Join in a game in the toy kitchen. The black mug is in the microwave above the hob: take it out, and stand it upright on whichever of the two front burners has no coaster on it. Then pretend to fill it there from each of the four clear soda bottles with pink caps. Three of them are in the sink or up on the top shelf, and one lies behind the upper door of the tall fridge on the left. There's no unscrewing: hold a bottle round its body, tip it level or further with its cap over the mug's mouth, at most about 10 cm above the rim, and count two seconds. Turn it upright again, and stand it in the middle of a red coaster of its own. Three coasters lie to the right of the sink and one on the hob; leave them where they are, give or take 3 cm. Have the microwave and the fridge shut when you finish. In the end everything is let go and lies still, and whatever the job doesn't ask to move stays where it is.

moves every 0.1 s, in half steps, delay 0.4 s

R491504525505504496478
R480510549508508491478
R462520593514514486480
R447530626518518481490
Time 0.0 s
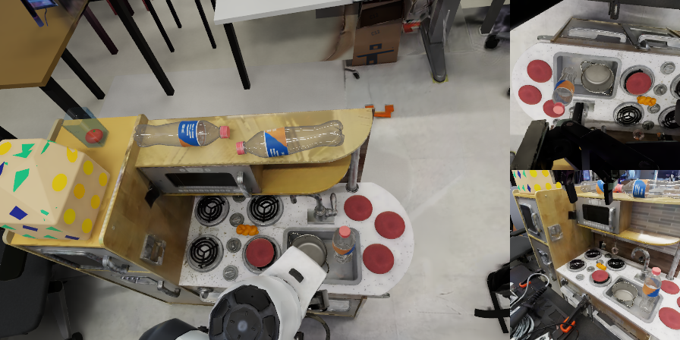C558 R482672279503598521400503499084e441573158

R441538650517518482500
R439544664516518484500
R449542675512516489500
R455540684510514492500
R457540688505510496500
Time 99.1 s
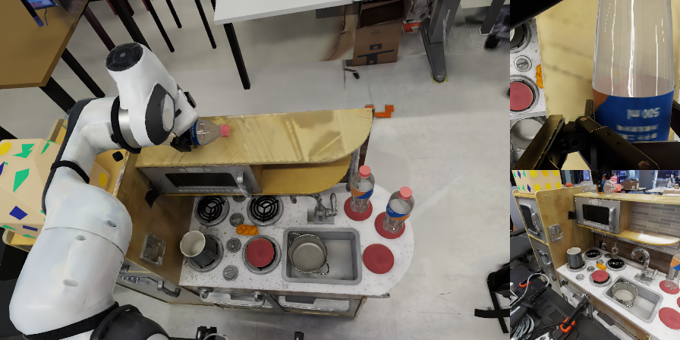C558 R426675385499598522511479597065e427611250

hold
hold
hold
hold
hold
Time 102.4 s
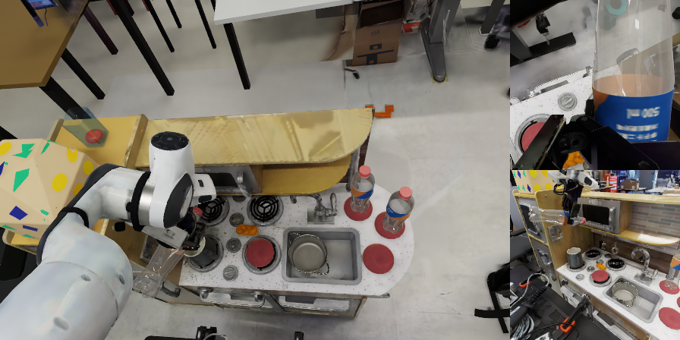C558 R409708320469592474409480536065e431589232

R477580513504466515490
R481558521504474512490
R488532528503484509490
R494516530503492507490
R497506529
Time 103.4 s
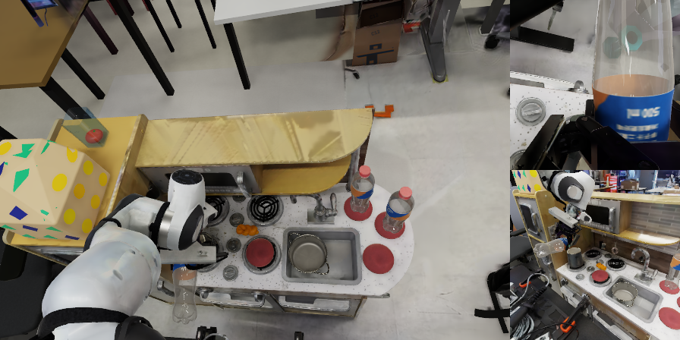C558 R403735313468588464407464495065e431601244

R501506506
hold
R501498496
R502494494
R503494495
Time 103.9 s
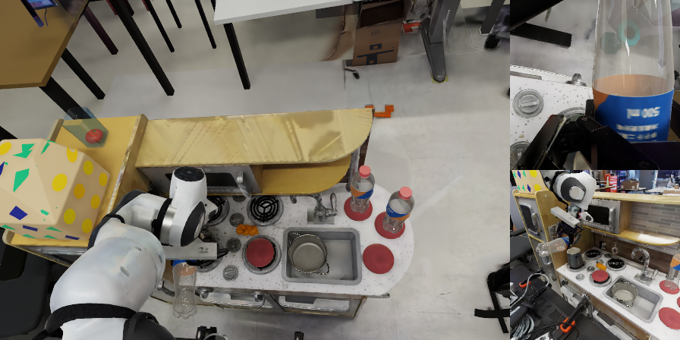C558 R402736317466588466407463495065e432603246

R502496497
R502496497
R502496497
R502496497
R501496498
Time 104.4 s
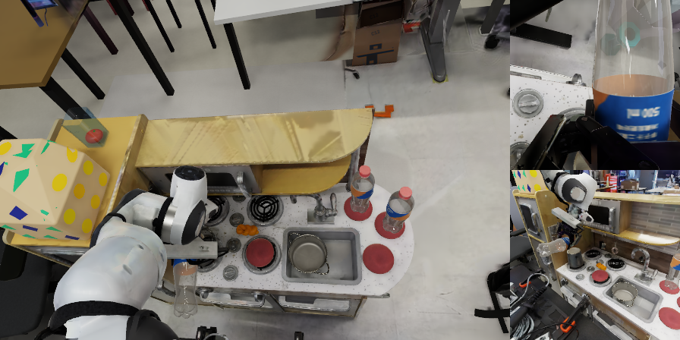C558 R402737317467587464407463495065e432603246

R501496498
R501496498
R501496498
R501496498
R501496496
R501498496
R501500496
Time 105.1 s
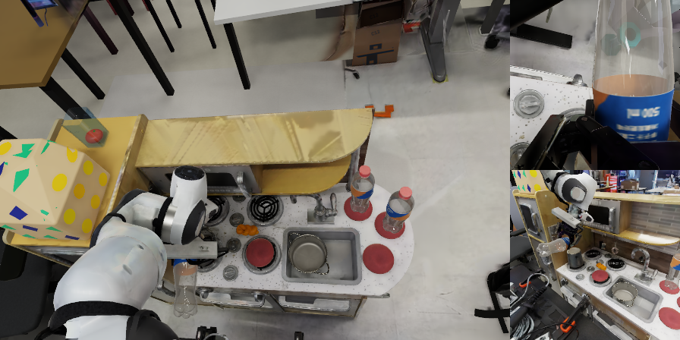C558 R402736317467587464407463495065e432603246

R501502496
R501502496
hold
hold
hold
hold
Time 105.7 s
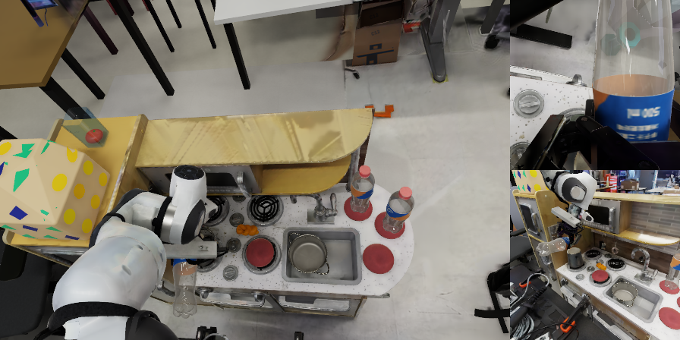C558 R402736316467587464407463495065e432603246

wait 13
R519480493504508493490
R537462484510514485490
R567424465519528474490
R589390449525536466490
R604362430529544459490
R610348417532546456490
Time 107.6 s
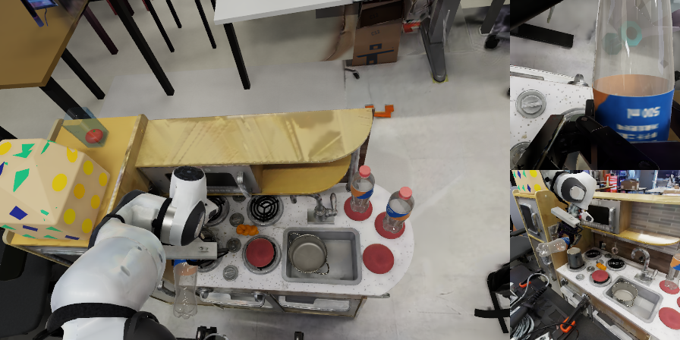C558 R404736317468589467406466497065e432599242

R613352414534548456490
R613362417536548457490
R616386431536548457490
R620406446536548457490
R626430466537546455490
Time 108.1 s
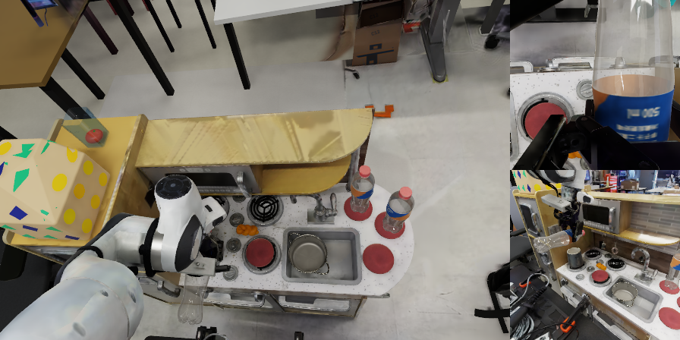C558 R425715311490599490402491517065e434582222

R631448484537544452490
R641472505536542449490
R647488521535542447490
R654512540534540446490
R655530555532538444490
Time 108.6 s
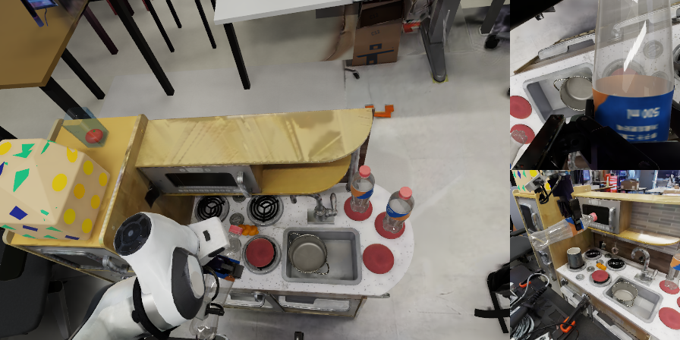C558 R449698302522597512412515545065e441571198

R663552570530538441490
R670564584529540438490
R674574592529540438490
R675582595532540437490
R677586591534540438490
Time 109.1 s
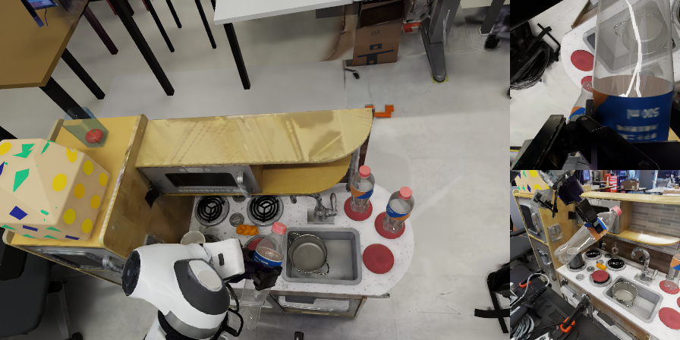C558 R476698304557579522434528570065e443573202

R678588587535540440490
R676590581540538440490
R675592576540538440490
R669592567540536443490
R665594559540536447490
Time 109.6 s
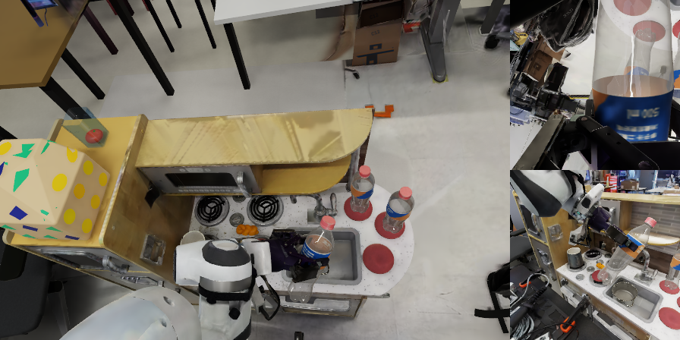C558 R507710313586549515467530589065e440587229

R642592546536532457490
R623588539532528463490
R590588531523522472490
R566588527519518479490
R542582520512512486490
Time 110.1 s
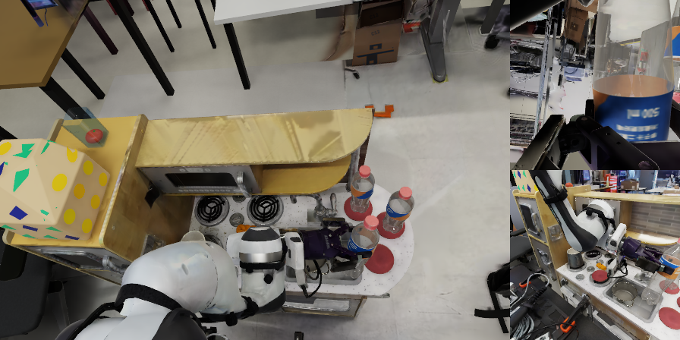C558 R536723320599517502496512599065e439615253

R524574514507510490490
R515554510503508492490
R511536505501506496490
R509524501501506498490
R509518497501506498490
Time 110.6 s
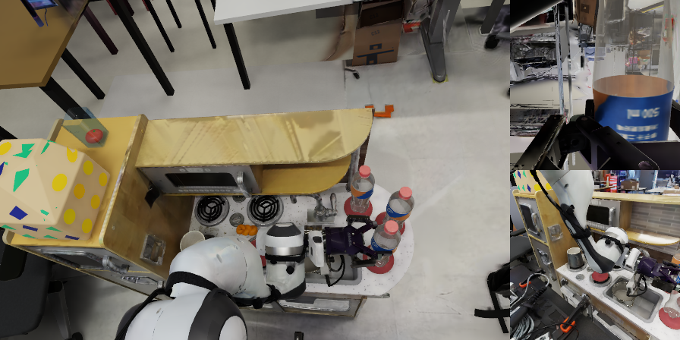C558 R548736323600506495505500600065e444637261

R511516495501508498490
R510516492498508499490
R509518494498506499490
R505516496
R498512499
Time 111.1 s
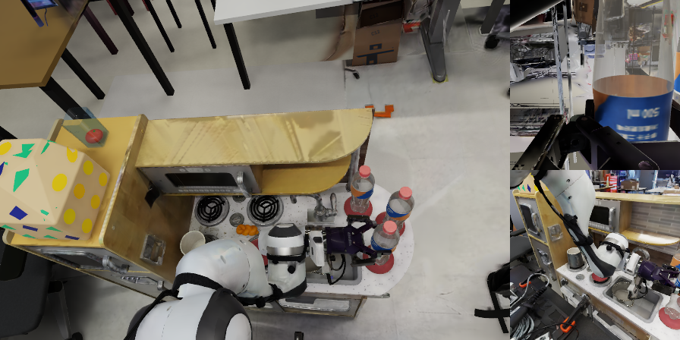C558 R548738325600504495505499600065e444644262

R497504501
R496498502
R496496502
R498496499
R499498497
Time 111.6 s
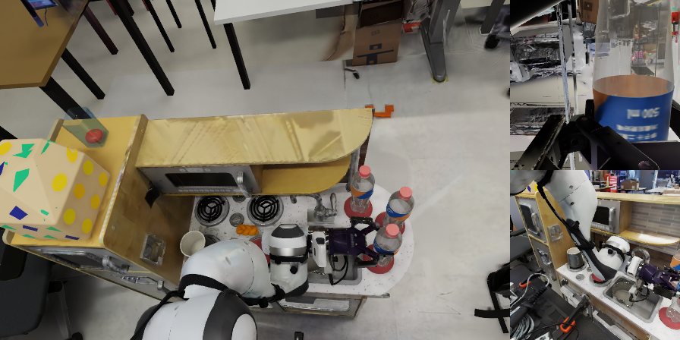C558 R549741323600503492508499600065e445646262

R499498497
R499498497
R499498497
R499498497
R502506501
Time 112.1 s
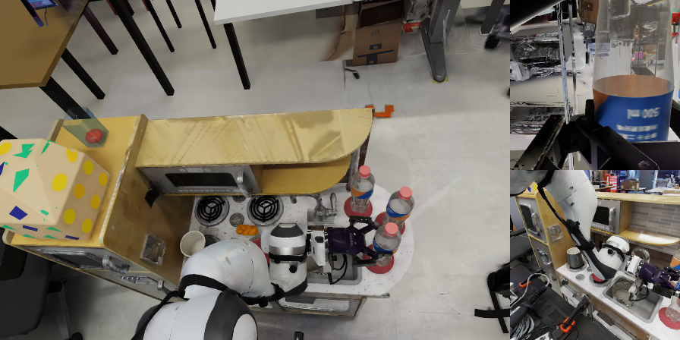C558 R549741324600503492508500600065e446647262

R507512504
R506520506
R507524507
R504522508
R504520508
R503516509
R503512509
R503510509501498498520
R504510508501498498520
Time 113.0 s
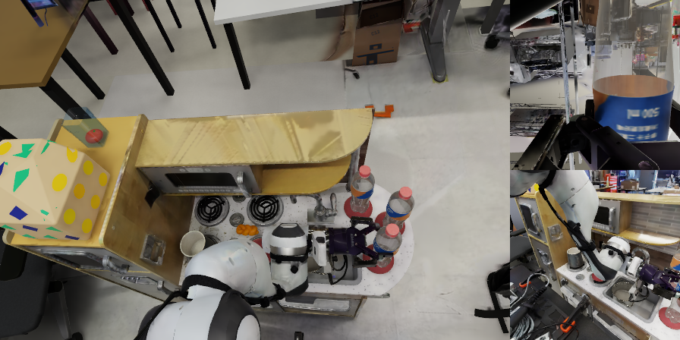C558 R550742324600504491509500600065e447648262

R504508505501498498520
R505506503500500500513
R503504502
hold
hold
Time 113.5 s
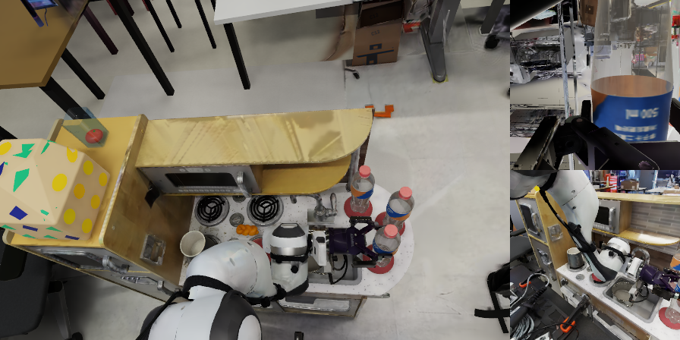C558 R550743324600504492508499600080e447649262

hold
hold
hold
hold
hold
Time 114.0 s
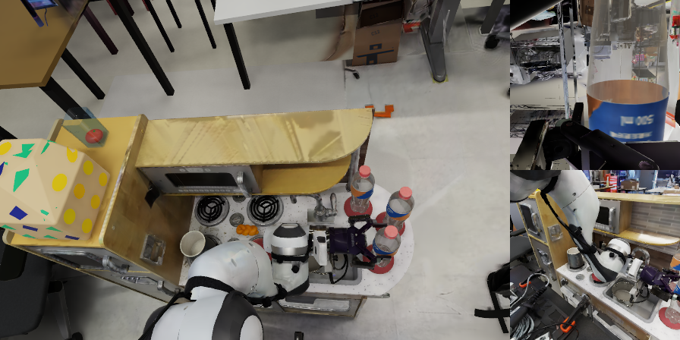C558 R550744325600504491509499600085e446650262

hold
R482498502
R465498503
R447498503
R436496503
R432492498
R431490492
R420488490
R408488490
R395484488499502502477
R386480487497502505477
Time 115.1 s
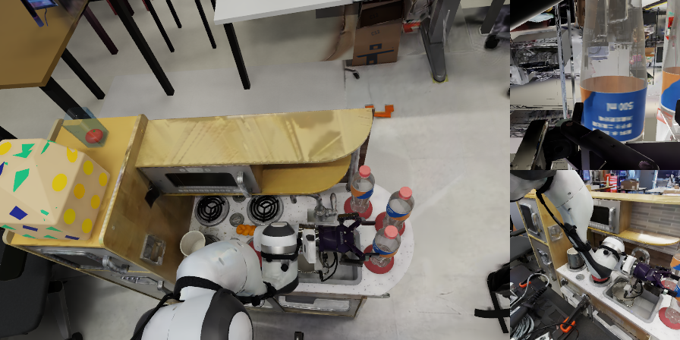C558 R540745328600504493507499600085e441650262

R369470477490498522480
R355460469483494537490
R337448456476490554500e462302456
R326442447472488568500
R317436436470486574500
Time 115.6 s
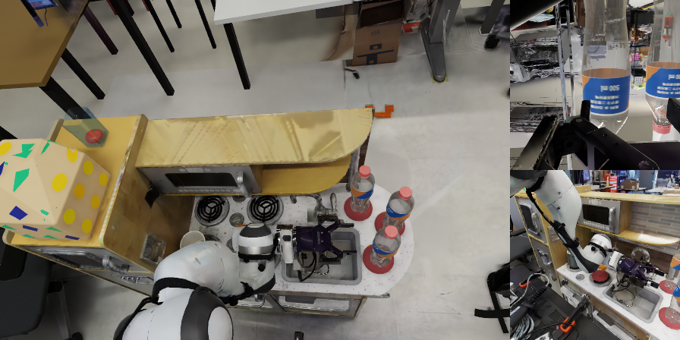C558 R522745329600506494506501600063e433645261

R312434428468484577500
R312436421467480574500
R315438418467476572500
R321440412469470568500
R325442410470466564500
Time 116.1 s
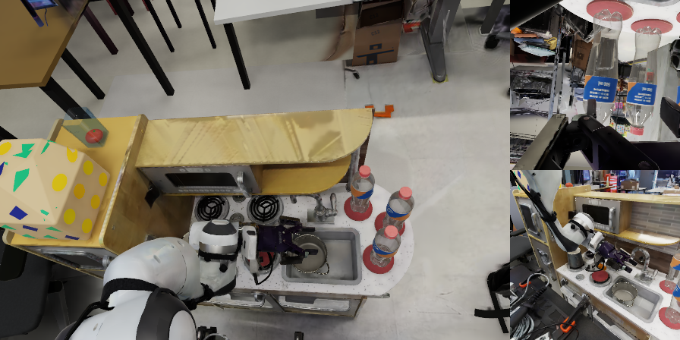C558 R492740327592539498495517598062e427621254

R331440404473460559500
R333438401475456555500
R337438394478450550500
R341436389481446547500
R345436387484440542500
